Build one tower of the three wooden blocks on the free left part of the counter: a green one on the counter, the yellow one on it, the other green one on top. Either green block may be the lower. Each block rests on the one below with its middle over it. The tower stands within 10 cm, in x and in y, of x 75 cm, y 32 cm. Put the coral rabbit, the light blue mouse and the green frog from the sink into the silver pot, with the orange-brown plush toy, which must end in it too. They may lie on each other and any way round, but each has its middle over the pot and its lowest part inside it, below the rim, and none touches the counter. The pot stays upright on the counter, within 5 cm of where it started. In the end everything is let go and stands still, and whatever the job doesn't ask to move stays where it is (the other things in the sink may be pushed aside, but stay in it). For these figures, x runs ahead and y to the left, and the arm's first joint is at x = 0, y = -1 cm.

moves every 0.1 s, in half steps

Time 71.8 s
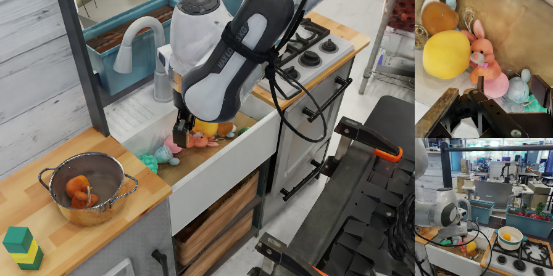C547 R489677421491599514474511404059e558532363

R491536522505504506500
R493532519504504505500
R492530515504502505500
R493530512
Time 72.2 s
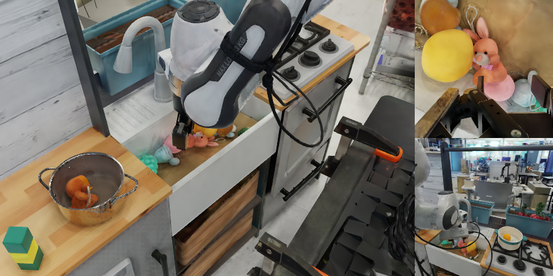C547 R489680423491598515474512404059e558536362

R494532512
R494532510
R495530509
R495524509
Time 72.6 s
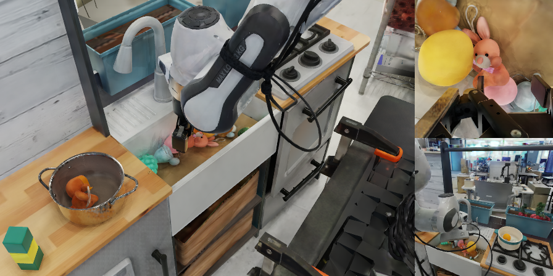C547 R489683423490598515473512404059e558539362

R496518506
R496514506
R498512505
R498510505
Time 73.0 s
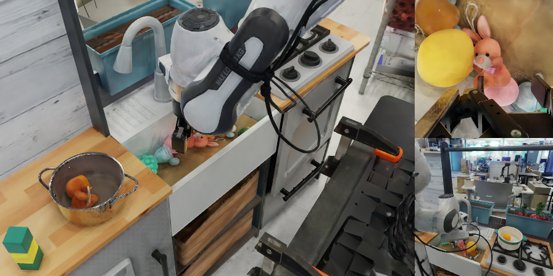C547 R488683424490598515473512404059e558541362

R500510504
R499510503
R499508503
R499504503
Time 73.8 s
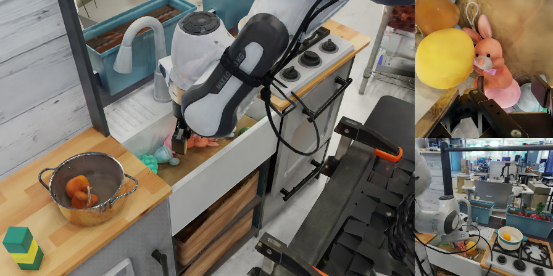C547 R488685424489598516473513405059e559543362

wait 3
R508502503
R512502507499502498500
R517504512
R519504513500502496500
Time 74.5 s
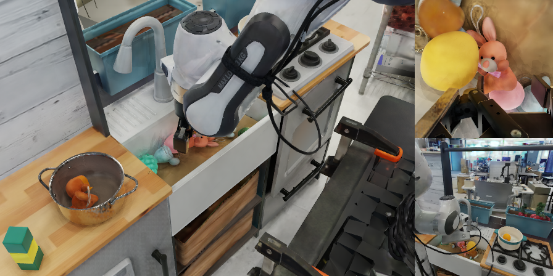C547 R489685426490598517473513405059e559543362

R519504513
R519506513
R520506510499500494500
R522508509499500494500
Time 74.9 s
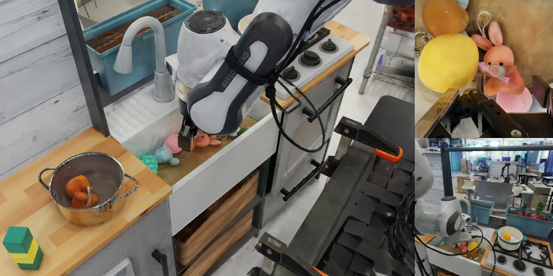C547 R492685428491598517472514405059e560543363

R521510503499498489500
R520512495498498487500
R518512491498496486500
R516512488498496486500
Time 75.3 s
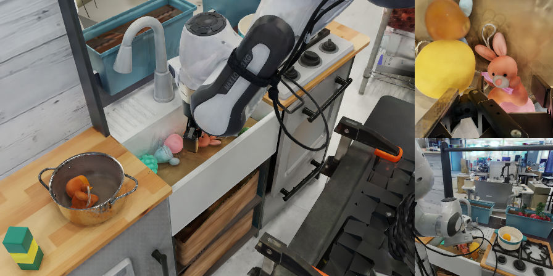C547 R495687427494598517474515405059e559543362

R512510488497498488500
R512510488497498488500
R513510489498498486500
R512508492498498487500
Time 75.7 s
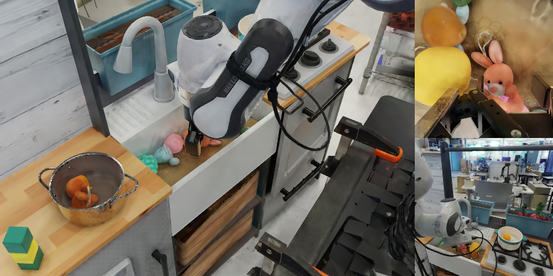C547 R496688426498599517476516404059e559543362

R508506494497500490500
R505504496498500492500
R505502497499502494500
R504502498
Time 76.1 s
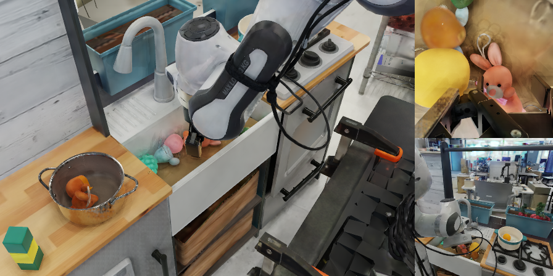C547 R497689426499599517477516404059e558544361

R504502498
hold
hold
hold
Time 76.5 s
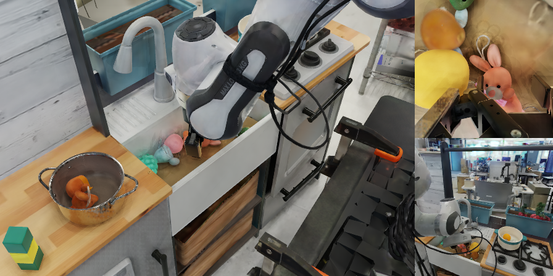C547 R497689425502599516477516404059e558544361

hold
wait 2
R504500500
R507500501
R507500501498500501460
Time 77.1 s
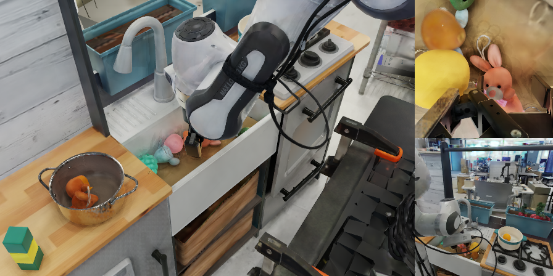C547 R497689426502599516477516404057e558544361

R507500501498500501460
R506500499498500501460
R506500499498500501460
R506500499498500501467
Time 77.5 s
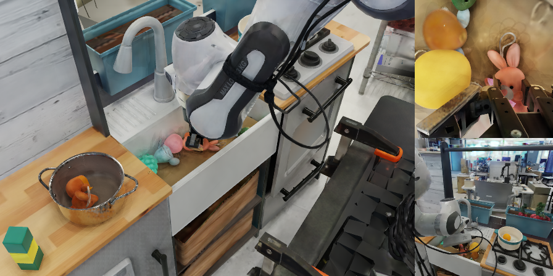C547 R497689426502599517477517404023e558544361

R505500497498500501477
R505500497498500501479
R503500496498498501479
R502500495498498501479
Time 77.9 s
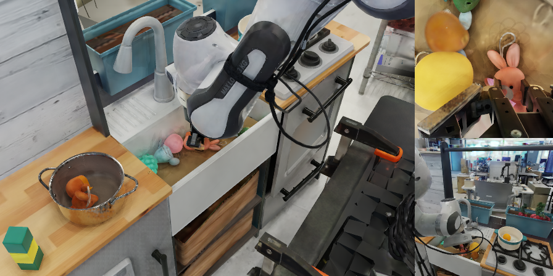C547 R498689426502599517476517404022e558544361

R501500493
R499500494
R499500494
R499500494
R499500494
R499500494
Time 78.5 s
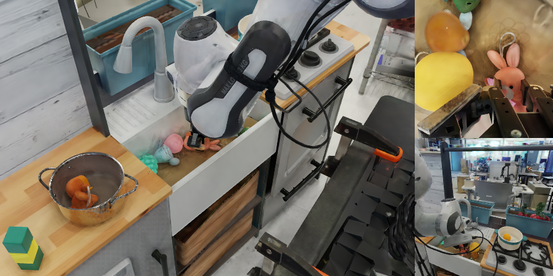C547 R498689426502599516477516404022e558544361

R499500494
R500500496
R500500496
R500500496
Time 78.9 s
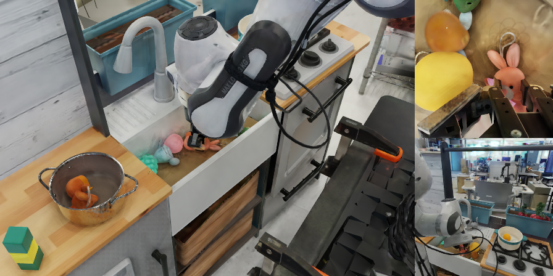C547 R498689426501599516477516404022e558544361

R500500496
R500500496
hold
hold
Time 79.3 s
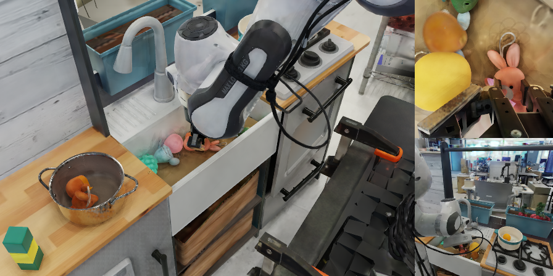C547 R498689426501599516477516404022e558544361

hold
hold
R504476494
R507454488
R510414484
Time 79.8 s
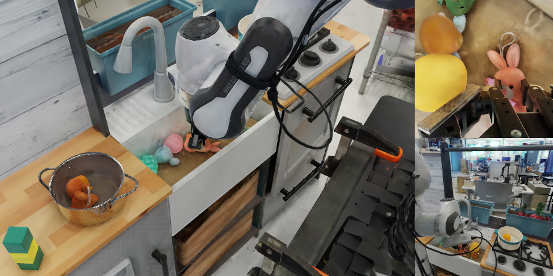C547 R498687424501599515478515404022e558540361

R509378487
R506342490
R506322488
R506360490
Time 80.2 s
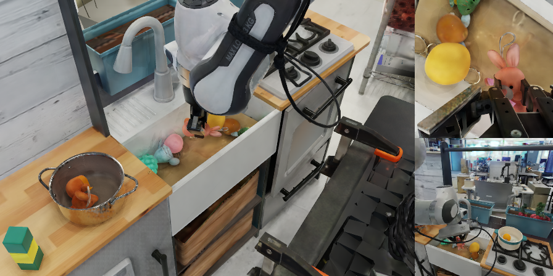C547 R498670422500599515479514403022e558524361

R500366478503506496490
R493370468503508496490
R470376452500524500490
R455380442498538501490
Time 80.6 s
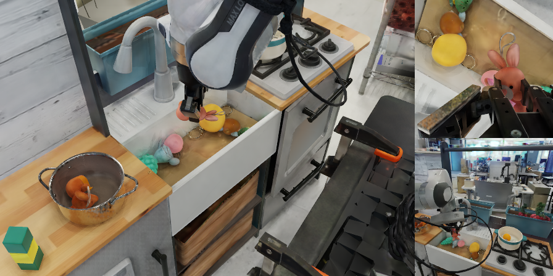C547 R494654416499599514475514404022e558508358

R446398437496544502490
R442418439496544502490
R442434444496542502490
R440446449496542502490
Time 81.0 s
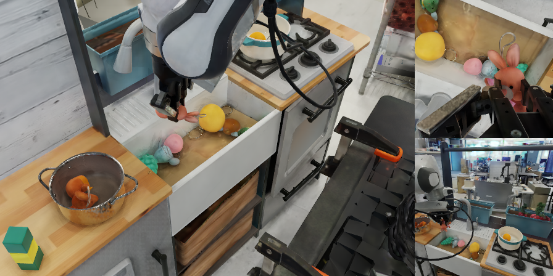C547 R485644404500599512458511410022e555500351

R437452452497544504490
R436454453497544504490
R431458453497544504490
R427460455497542504490
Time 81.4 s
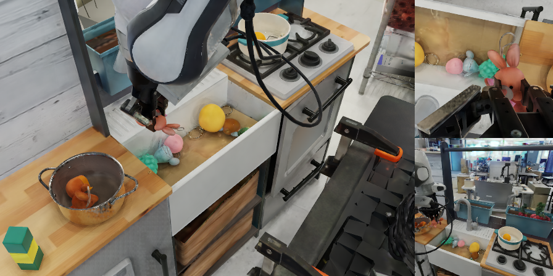C547 R477641394499600509442507419022e552498346

R424464457497542504490
R419470461497542504490
R415474461497542504490
R411480463499542503490
